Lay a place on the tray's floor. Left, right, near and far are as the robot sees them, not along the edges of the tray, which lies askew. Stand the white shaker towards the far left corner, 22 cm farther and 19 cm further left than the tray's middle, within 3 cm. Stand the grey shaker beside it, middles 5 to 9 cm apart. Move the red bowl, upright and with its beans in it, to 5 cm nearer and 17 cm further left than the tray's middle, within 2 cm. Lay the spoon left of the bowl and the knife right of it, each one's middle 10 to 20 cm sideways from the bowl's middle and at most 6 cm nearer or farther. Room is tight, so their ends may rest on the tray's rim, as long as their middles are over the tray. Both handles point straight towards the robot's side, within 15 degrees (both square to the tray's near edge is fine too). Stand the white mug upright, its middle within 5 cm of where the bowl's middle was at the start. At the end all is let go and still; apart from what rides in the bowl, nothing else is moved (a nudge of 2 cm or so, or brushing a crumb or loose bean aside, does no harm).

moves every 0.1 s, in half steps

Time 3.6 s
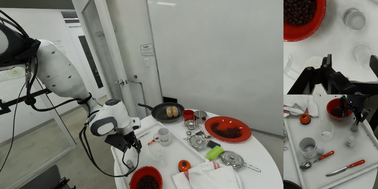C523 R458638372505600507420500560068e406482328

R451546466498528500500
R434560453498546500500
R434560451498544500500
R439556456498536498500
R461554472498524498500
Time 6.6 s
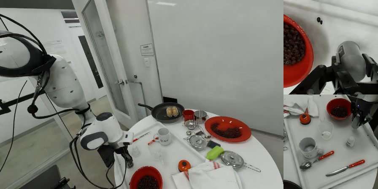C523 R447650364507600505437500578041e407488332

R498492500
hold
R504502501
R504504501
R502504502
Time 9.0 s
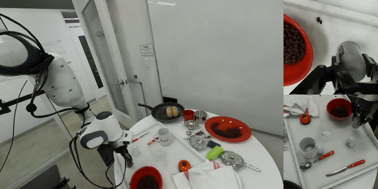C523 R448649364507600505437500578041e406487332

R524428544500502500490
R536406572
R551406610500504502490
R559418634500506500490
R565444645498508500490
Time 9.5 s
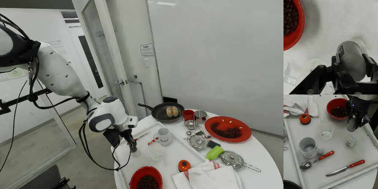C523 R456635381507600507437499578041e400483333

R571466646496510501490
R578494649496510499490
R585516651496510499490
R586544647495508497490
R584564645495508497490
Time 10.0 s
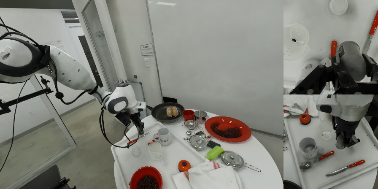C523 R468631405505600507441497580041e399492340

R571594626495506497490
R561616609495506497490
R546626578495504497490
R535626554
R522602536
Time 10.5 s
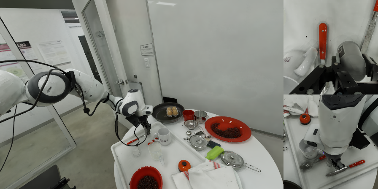C523 R478650421506600505442499582041e405520347

R512574528
R507546523
R502524520
R500510516
R497502515
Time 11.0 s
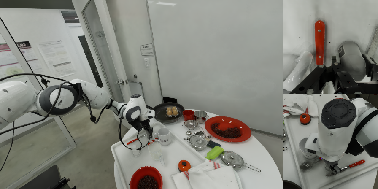C523 R480659423507600506442500582041e407531347

R496500511
R494502510
R493502508
R493502506
R495502505498502500517
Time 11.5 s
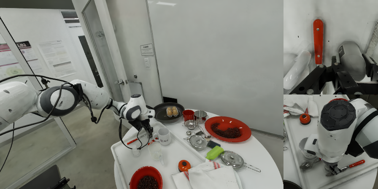C523 R480659424507600505443500582041e407532347

R495502505500502500517
R497502503500500500517
R497500503500500500511
hold
hold
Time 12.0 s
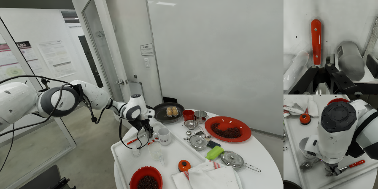C523 R479659424507600505443500582058e406532347

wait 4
R497474497
R497448495
R485418481500500498500
R472396465502502498500
R445398428504502491500
R445422426502502491500
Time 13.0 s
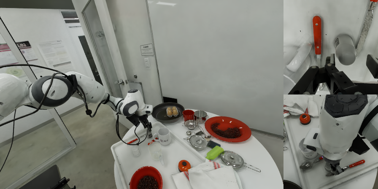C523 R478648424510599507444499583058e404521347

R419436395506502488500
R399450369510502481500
R383458344515504476500
R365464325515504476506
R355468309512504479506
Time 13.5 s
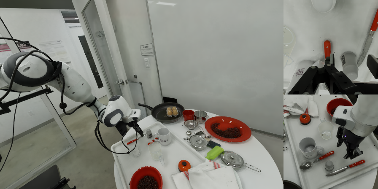C523 R463644408523596515447499585062e396501346

R375466327507502484500
R402458354504500489500
R441454402501498494500
R472456439
R494460464
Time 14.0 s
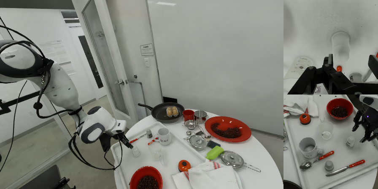C523 R448643389528594517448500586064e393491342

R501466475
R502472479
R502476479
R500478482
R499484488
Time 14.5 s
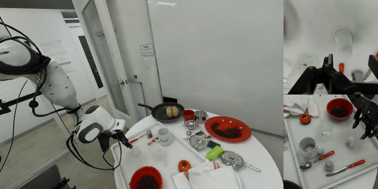C523 R449640387529594517448500586064e393488341

R499490494
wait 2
R501504504
R503504503
R503504503
R503504503
R503504503
R503504503
R503504503
R503504503
R503504503
R503504503
R502504502
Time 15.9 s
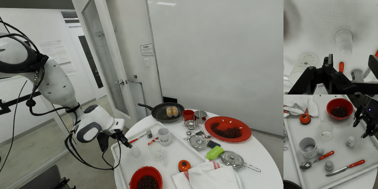C523 R448639386529594518447500585064e393487340

R502506502
R502504500
hold
hold
hold
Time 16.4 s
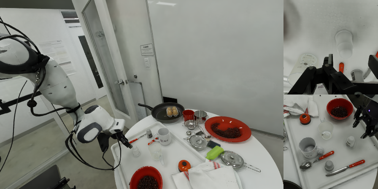C523 R449639386529594517447501585064e394488340

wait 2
R504514501
R507528505
R514554509
R521574512
R528588516
R531596520
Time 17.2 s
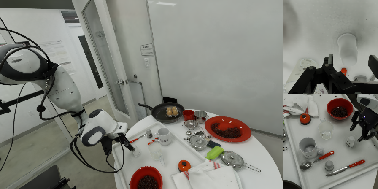C523 R451648387530594516448502585064e396496343

R528588523
R524576523
R515550521
R508528517
R501512514
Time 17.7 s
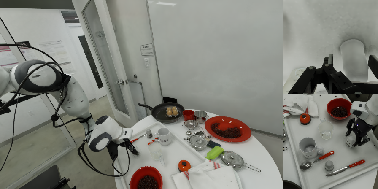C523 R455659388531594516448503586064e400507347

R499504513
R496500509
R495500507
R497502503503500503460
R498502500502500502460
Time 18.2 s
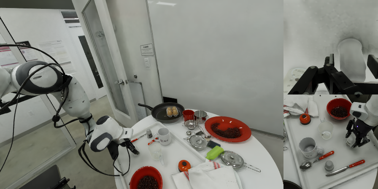C523 R455659390530594517447501585056e401507346

R498500500502502502460
R498500500500502500460
R496500499500502500460
R496500499500500500461
R496480499500500500461
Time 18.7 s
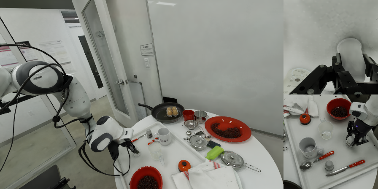C523 R455659390529594518448500585039e402507345

R496460499500500500461
R496440499
R495424495
R492434492
R491452486
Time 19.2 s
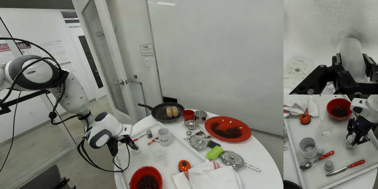C523 R456652392530593520448499585039e401502344

R490470482495500503490
R492482481493500504490
R492488483493500504490
R495488485494500501490
R493486489
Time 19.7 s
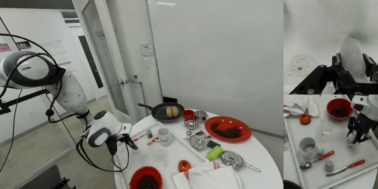C523 R455651391530594519448500585039e400500344

R494488493
R497492495
hold
hold
R502504500
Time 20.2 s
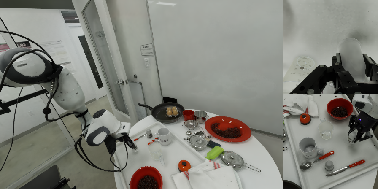C523 R454649390529594518448500585039e398497343

R502504502
R501504504
R501504504
R501504504
R503504503
R503504503
R503504503
R503504503
R503504503
R503504503
R503504503
R502504502
R502504502
hold
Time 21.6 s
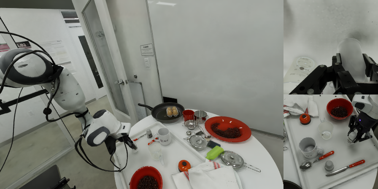C523 R454649390529594517448500585039e398498344

hold
hold
hold
R511478512
R522456526
R551436562
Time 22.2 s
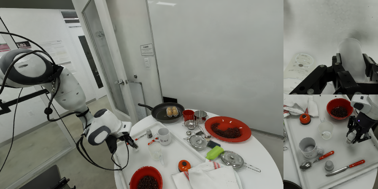C523 R457648392530594518448500585039e398498344

R572422595498498502490
R591420621
R599426634500496502490
R605444639500496502490
R612466637
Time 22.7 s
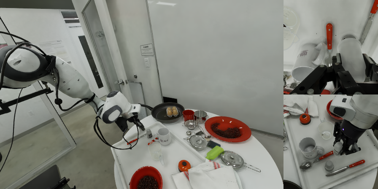C523 R473633415528594520446498584039e395499345

R613506631496496499490
R614538624495496497490
R599584605495498497490
R591618584
R569638554497502495490
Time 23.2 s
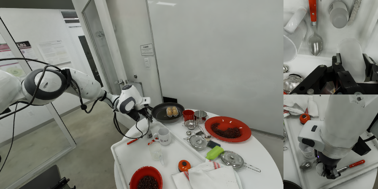C523 R486636434525595520442498582039e401517349

R555644535499502494490
R539620520499504494490
R530590514499504494490
R527556510499504494490
R524530507499504494490
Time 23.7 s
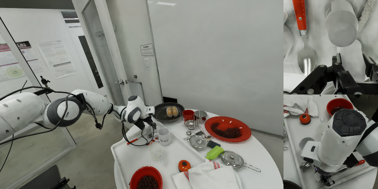C523 R490658438526594520441499581039e405545346

R523512501499504496490
R523504495499506496490
R523502491497506497490
R520502487497506497490
R517502486495506497490
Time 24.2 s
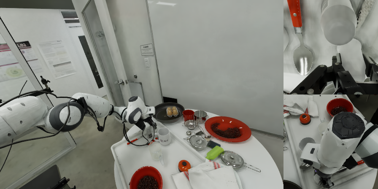C523 R491659440527594522441498581039e406549344

R517504486495506497490
R515504486496506499519
R512504491498504498519
R507502496500502498519
R502500500500500500512
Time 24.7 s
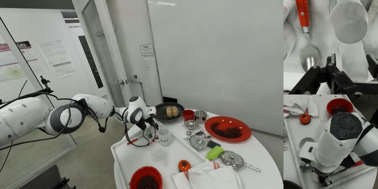C523 R493659438528594519443500582057e407551344

hold
R497498503
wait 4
R490478494
R483454489
R470420478
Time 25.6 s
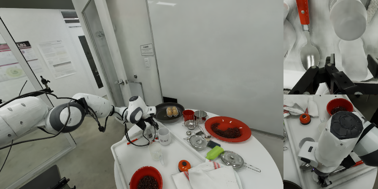C523 R494658438529594519443500582058e407550344

R456390467
R434392423491504504500
R414404382485506507500
R399436332472514512493
R390474281461522517493
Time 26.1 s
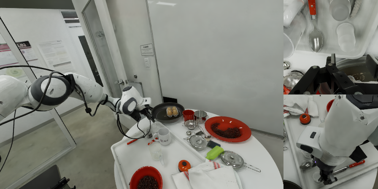C523 R488638433530594516446503584054e401522349

R388506246451532519490
R393504251451536517495
R405488275452538515490
R413476292454536514494
R423472302457534512491
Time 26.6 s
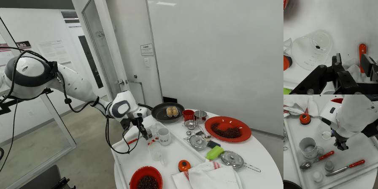C523 R475642394520596480463527589039e390506351

R430474307461532511500
R435476318471526508495
R435478328479520507500
R446486367489512505500
R454492402495506503500
